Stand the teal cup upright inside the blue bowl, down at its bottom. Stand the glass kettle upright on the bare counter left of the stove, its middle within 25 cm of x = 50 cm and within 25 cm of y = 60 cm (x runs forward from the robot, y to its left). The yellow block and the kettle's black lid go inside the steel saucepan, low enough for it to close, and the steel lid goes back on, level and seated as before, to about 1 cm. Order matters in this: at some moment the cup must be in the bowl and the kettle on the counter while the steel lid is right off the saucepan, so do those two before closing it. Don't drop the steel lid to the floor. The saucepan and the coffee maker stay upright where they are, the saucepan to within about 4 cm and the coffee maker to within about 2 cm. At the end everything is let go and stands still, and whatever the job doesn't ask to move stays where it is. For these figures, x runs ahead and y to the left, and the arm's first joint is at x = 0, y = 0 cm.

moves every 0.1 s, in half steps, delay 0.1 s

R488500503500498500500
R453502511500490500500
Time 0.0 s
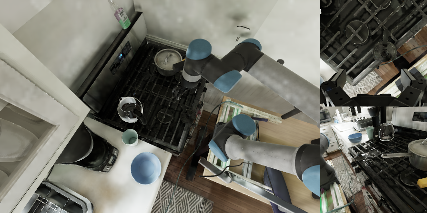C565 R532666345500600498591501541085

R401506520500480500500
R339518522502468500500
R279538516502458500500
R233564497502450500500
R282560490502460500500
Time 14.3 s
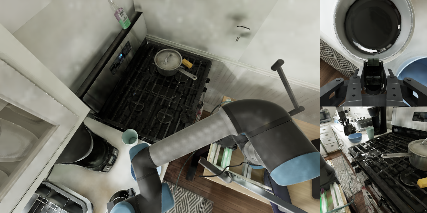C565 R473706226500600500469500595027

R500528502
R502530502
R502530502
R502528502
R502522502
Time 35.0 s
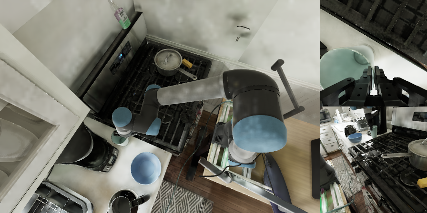C565 R454713305488599498599512512004

R498456500
R496450502
R496446502
R496444502
R496444502
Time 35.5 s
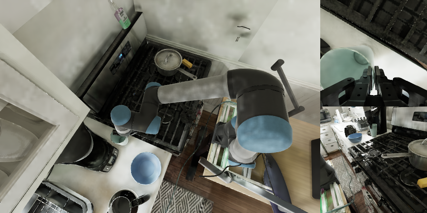C565 R454707305489599498599512512004

R496444502
R496444502
R496444502
R496442502
R496442502
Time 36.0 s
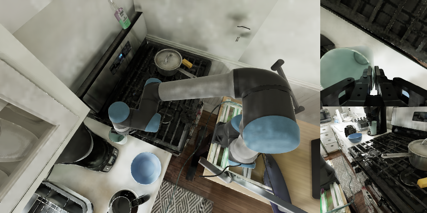C565 R454701305489599498599512512004

R496442502
R498444502
R498456502
R498468502
R496478502
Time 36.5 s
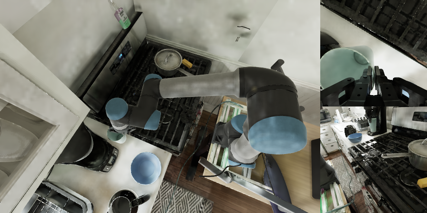C565 R454694305489599498599512512004

R496486502
R496490502
R498496500
R498498500
hold
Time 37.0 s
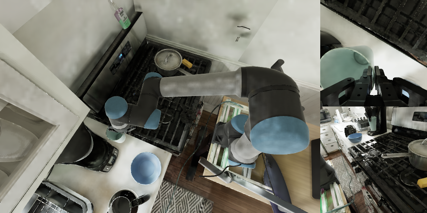C565 R454691305488599498598512512004

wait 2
R504502496500496498496
R514502481500486498496
R530500461500468498496
R550498439500448498496
R571498417500428498496
R591498399500412496496
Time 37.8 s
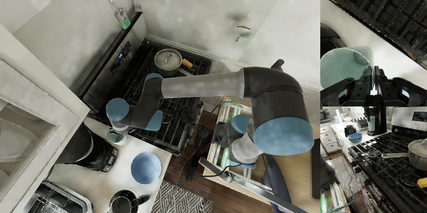C565 R457690301488599497596512527004

R604500388500400496496
R614500383500394498496
R618502385500392498496
R617504393498396500496
R610506405498406500496
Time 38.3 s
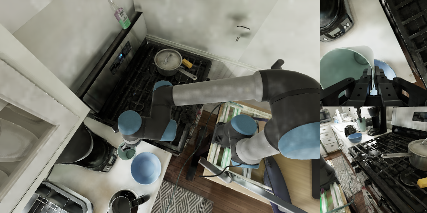C565 R471690286491599493573511567004

R596506421498420500496
R574506441498440500496
R552506461498460498496
R532506477498476498496
R519506488500488498496
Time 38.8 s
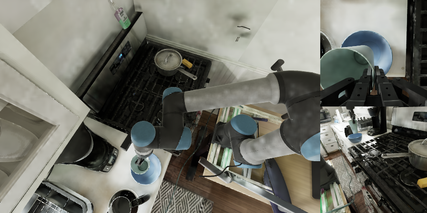C565 R483690275494599489541512590004

R513506493500494498496
R509506495
R508506497
R506506499
R504504498
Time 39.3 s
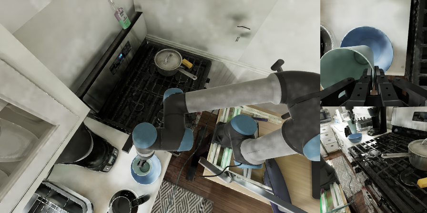C565 R485690274495599489539512591004

hold
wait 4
R498512502
R500524502
R500536502
R500544502
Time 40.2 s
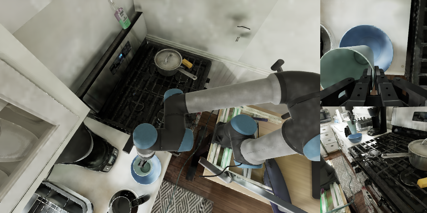C565 R485692274495599489539512592004

R500548502
R498552502
R498544502
R498546502
R500546502
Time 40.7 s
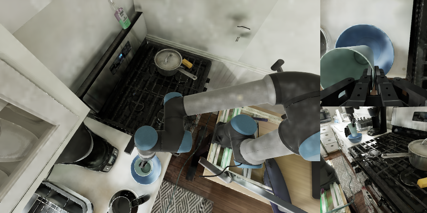C565 R485698274495599489538512592004

R500548502
R500550502
R500552502
R500554502
R498546502
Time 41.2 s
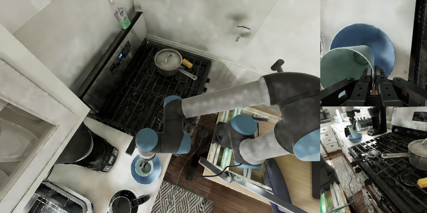C565 R485705274495599489538512592004

R498540502
R498534502
R500528502
R500524502
R500516502
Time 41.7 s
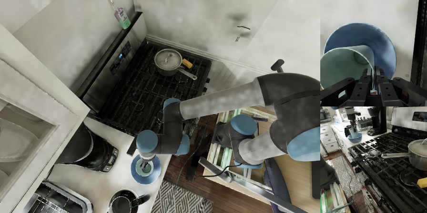C565 R485710274495599489538512592004

R500512502
R500508502500500500531
R498506502500500500531
R498504502500500500531
R498504502500500500531
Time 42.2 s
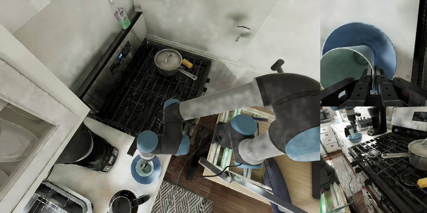C565 R485711274495599489538512592008

R500502502500500500522
R500502500500500500507
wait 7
R500488500
R500476500
R500464500
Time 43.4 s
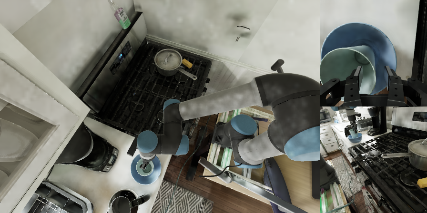C565 R485712274495599489539512592035

R498452500
R498456500
R496452500500500502515
R496452500500500502515
R496448500500500502515
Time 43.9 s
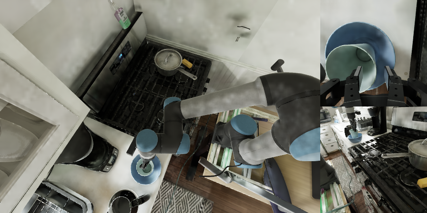C565 R486707274496599489539512592035

R496448500500500502515
R496458500500500502505
R496470500
R496480500
R496486500
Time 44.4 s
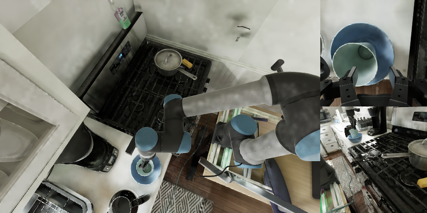C565 R486701274496599489539512592050

R496488500
R496490500
R496490500
R498494500
R498496500
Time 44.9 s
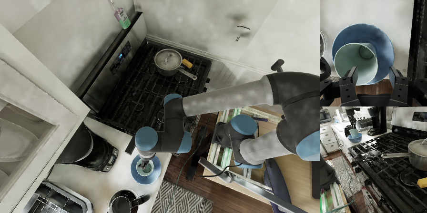C565 R485700274495599489539512592050

hold
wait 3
R495502512500504498500
R480498542500514498500
R459494590500530496500
R436488652502548496500
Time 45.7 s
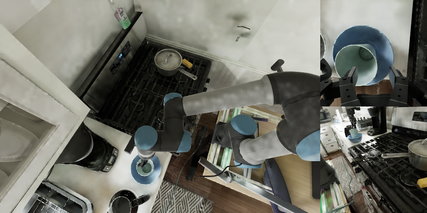C565 R484699277495599489541512590050

R420482719503566494500
R435486688502556496500
R436484739503570494500
R445480790503584492500
R460484743503570494500
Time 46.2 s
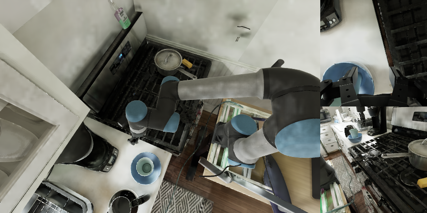C565 R473696307494599492568510573050

R476480799503584492500
R489488726503562494500
R512484785503578492500
R514490719503560494500
R542484780503576494500
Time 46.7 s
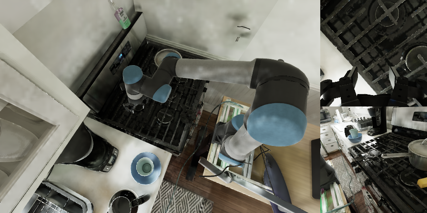C565 R470693346494600496591507542050

R539490717501560494500
R571484774501576494500
R561490711501558494500
R598486761501574494500
R581492699501556494500
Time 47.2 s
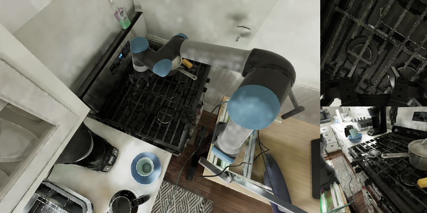C565 R476690379495600498599505512050

R617488739501570494500
R594492680500552496500
R628490710501562494500
R651490718501568494500
R627492676501556494500
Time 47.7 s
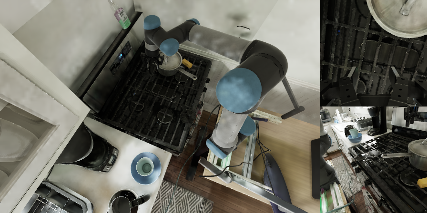C565 R493687414497600500597503477050

R636492670499556494500
R626494645498550496500
R607496617498540496500
R578500580498528498500
R549504549500516498500
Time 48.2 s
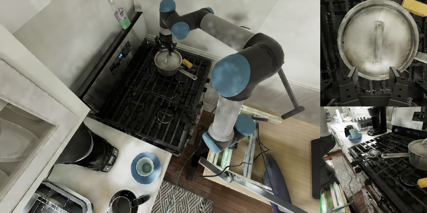C565 R512685437499600500588501452050

R527506527500508498500
R515506514
R507506507
R504506504
R502506504
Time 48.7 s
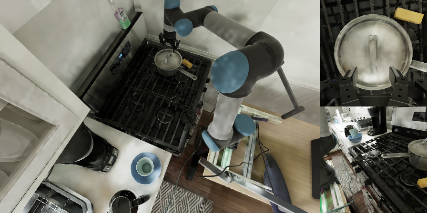C565 R515686440500600500586500449050

R502504502
hold
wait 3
R500512500
R500524500
R500534502
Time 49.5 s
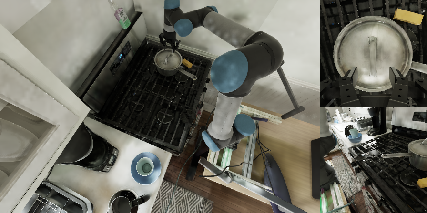C565 R515687440500600501586500449050

R500544502
R502550500
R502552500498498500500
R502552500
R502546500
